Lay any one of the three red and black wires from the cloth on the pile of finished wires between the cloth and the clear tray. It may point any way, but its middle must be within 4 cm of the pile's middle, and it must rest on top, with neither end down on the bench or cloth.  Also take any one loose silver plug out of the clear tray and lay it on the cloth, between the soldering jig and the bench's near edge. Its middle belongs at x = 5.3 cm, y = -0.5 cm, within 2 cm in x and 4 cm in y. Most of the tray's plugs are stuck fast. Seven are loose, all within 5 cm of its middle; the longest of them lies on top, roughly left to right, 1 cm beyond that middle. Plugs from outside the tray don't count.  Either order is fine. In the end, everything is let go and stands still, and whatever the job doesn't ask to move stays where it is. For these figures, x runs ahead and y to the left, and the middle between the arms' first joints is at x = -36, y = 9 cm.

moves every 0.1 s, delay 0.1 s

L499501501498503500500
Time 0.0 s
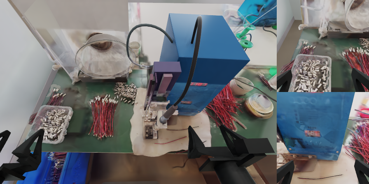C561 R550582267498538592600499503089e549568108 L426579263499538593600499502089e435567105

L498503501495506500500
R500498499 L497503503492510501489
L494502505492512501489
L494502506491514502486
L494503506490515503492
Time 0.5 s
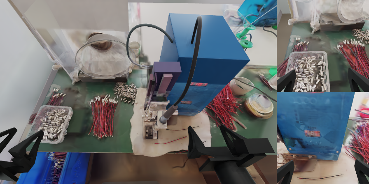C561 R550582267498538592600499503089e549568108 L427581264513548587599498487076e423568109

L494503506490516504488
L493502507490515504492
L492503506490515505488
L493503507491515506492e436483531
L492503506491516507488e435478533
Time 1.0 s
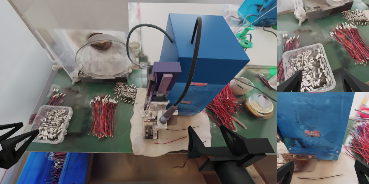C561 R550582267498538592600499503089e549568108 L424584267530563571592498462056e398566121

L495505504490518507492e434474537
L492505506490518508488e434469542
L490504508489519509492e434464547
L490504507489520510489e436459550
L488503508490521511493e438455552
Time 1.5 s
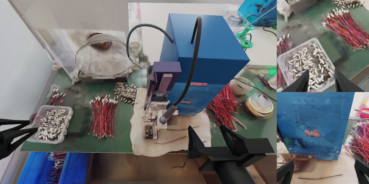C561 R550582267498538592600499503089e549568108 L424586268540574554581499441036e375556134

L486503507492523510489e442452550
L485503507494524509492e448451547
L484503506496525508500e455452543
L483503506498525507500e464457539
L482502507499523506500e473465534
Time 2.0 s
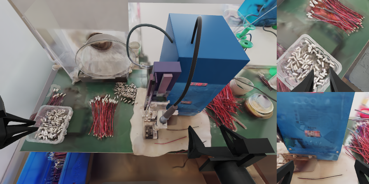C561 R550582267498538592600499503089e549568108 L423590268547582531557498418023e357541151

L484500508500521505500e483475529
L488499509501518504500
L492500508501517503500
L494501506500517503493
L494502505500518503493
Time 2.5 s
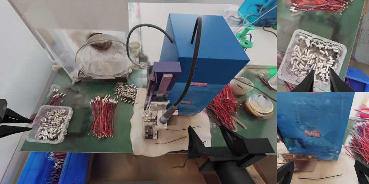C561 R550582267498538592600499503089e549568108 L417593269549587512524500403022e349531163

L495500506501518503500
L495500507501517503500
L496501506501517502500
L496502506501517502500
L498503505501518502500
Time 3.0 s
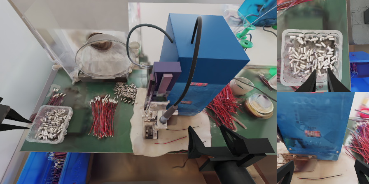C561 R550582267498538592600499503089e549568108 L413595270545589496492500400016e350530172

L499503505501518502500
L502508508502513501500
L504513509501509501500
L505513506500506500500
L507511504
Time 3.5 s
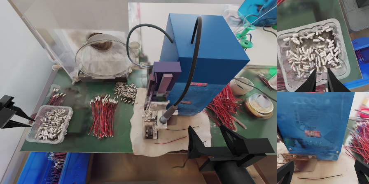C561 R550582267498538592600499503089e549568108 L412600272539591487468500405016e353532179

L506509505
L505508504
L505506504
L505505504
L505506504
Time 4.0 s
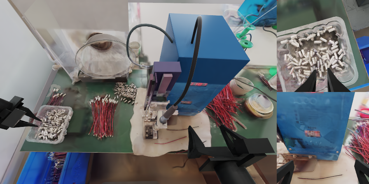C561 R550582267498538592600499503089e549568108 L413604274539591485466499406016e356535181

L505507503
L505504502
L504502501
L503500501
L502499501
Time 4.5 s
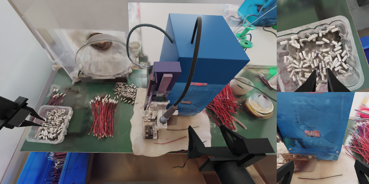C561 R550582267498538592600499503089e549568108 L414606274539591485466499406016e358536182

L502499501
L503500501
L502500501
L502499501
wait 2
L503506502
L505512504500501500500
L508515506
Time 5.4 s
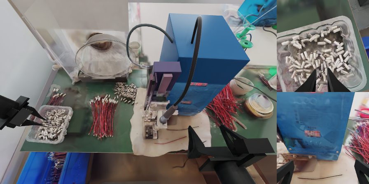C561 R550582267498538592600499503089e549568108 L415607275539591486466500406016e359537182

L510516505500502500500
L508513506
L506510506
L504509505
L502509504
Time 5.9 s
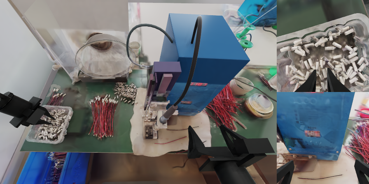C561 R550582267498538592600499503089e549568108 L418614278539591485464500407016e363541185

L502506501
L501502500
L500501500500500500484
L501501499500500500484
L500501498499501500495
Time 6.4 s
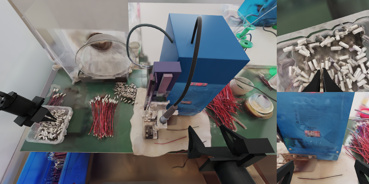C561 R550582267498538592600499503089e549568108 L418615279539591486465501406004e364542186

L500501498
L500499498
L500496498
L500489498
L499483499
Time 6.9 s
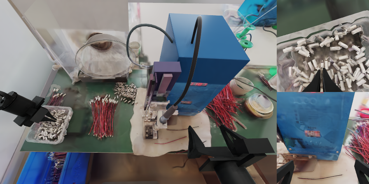C561 R550582267498538592600499503089e549568108 L419615279539591485464500407004e364541186

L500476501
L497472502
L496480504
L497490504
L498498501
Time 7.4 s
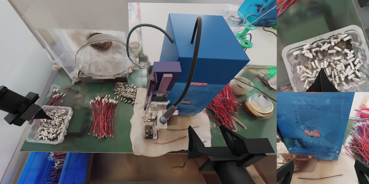C561 R550582267498538592600499503089e549568108 L420606279539591485463501407000e362539186

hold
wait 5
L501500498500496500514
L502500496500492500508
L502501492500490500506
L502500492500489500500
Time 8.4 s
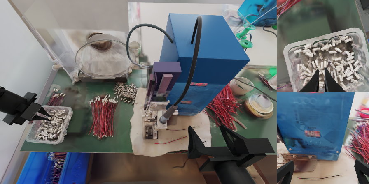C561 R550582267498538592600499503089e549568108 L420606278540591488470500404008e361539184

L502500492500489500500
L502500492500489500500
L502501492500489500505
L502501492499489500505
L503501491499489500500
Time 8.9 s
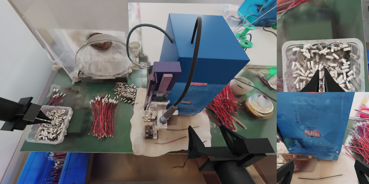C561 R550582267498538592600499503089e549568108 L421605275542591496491500400009e358539178

L503500492500489500500
L503500492500489500500
L503501491500489500500
L504506497500493500500
L505511502
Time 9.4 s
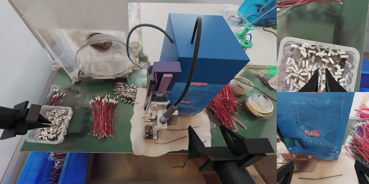C561 R550582267498538592600499503089e549568108 L422605272542591505511500401010e357539172

L504511507500498500500
L504507509
L506505507
L505505507
L504505507
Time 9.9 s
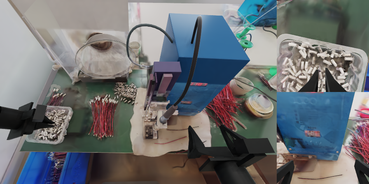C561 R550582267498538592600499503089e549568108 L422610273541591505514499401010e359541172

L504505507
L504504507
L503502505
L503500504
L502499503
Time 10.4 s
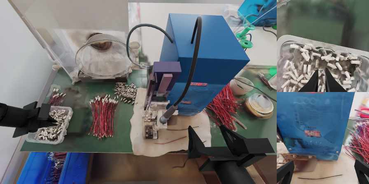C561 R550582267498538592600499503089e549568108 L423612275541591505514499401010e361543173

L502499503
L502499503
L502499503
L502499502
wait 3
L502505502500501500500
L504510503500502500500
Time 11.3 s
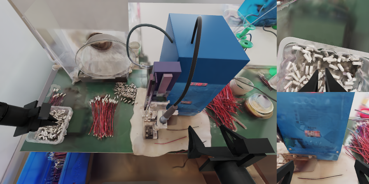C561 R550582267498538592600499503089e549568108 L423612276541591506514500401010e361543174

L504511503
L504509502
L502507503
L502508503
L501508501
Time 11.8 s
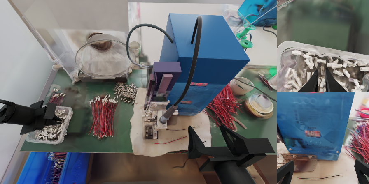C561 R550582267498538592600499503089e549568108 L425615278542591505512500401011e363545176

L500505500
L499505499500500500489
L499505499500500500489
L499505496
L499503497
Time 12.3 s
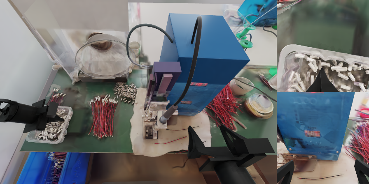C561 R550582267498538592600499503089e549568108 L425616279542590506512502401000e364545176

L499503497
L498503497
L499503498
L499502498
L499500498
L499497498
L500490498
L501483499
L503474500
L502466505
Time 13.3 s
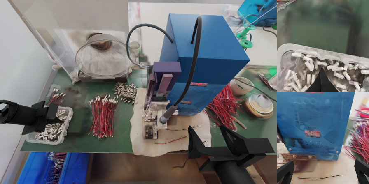C561 R550582267498538592600499503089e549568108 L426615277541591504512499401000e363545176

L502474506
L500484508
L501490507
L502492506
L502492506
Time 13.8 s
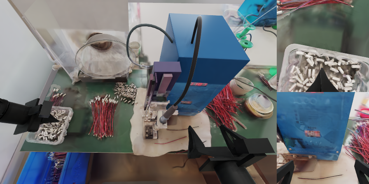C561 R550582267498538592600499503089e549568108 L426609277541591504511499401000e361543176

L502491506
L502493505
L501496503
L500498502
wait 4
L499499497500499504514
L498499494499499508506
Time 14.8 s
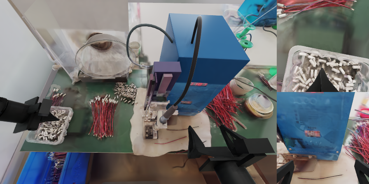C561 R550582267498538592600499503089e549568108 L426607277542591505512500401001e361542176

L497498493499500511508
L497497493499500511500
L496496494499499511500
L495496494499499512500
L498503500500500509500
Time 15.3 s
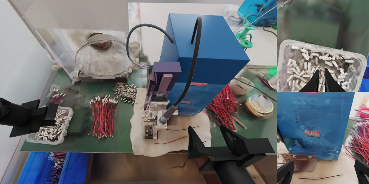C561 R550582267498538592600499503089e549568108 L424607274524597503513500401009e360540178

L502507504500500505500
L502507504
L503507504
L505508503
L505508504
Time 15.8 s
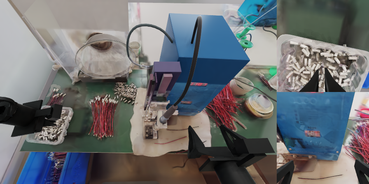C561 R550582267498538592600499503089e549568108 L423609274517599502514500401009e360540180

L504507504
L504507504
L504507504e508509500
L503505502e507507499
L504503500
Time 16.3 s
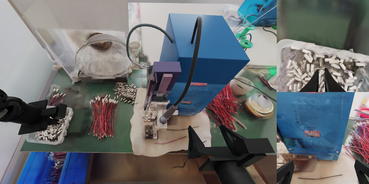C561 R550582267498538592600499503089e549568108 L424612276516599503514501401009e363542181

L502502498
L501502498
L501502498
L501502498
L501501498
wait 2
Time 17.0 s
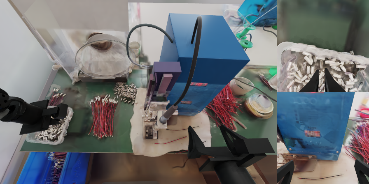C561 R550582267498538592600499503089e549568108 L424613276516599503514500401009e363543181

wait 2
L502503501
L502506501
L502506502
L501506502
L501507502
L500507501
